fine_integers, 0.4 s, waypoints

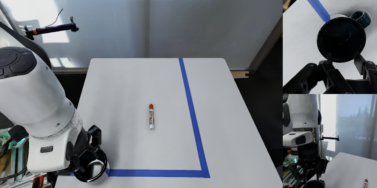R 237 -281 143, 5 -9 -99, 88 48 0, 44. Camera 319 -480 631, 24 58 -78, 93 -37 0
23736,-28143,14310,15545,26229,-775,4392

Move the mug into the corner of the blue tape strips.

19644,-30003,14895,13772,28243,72,4365
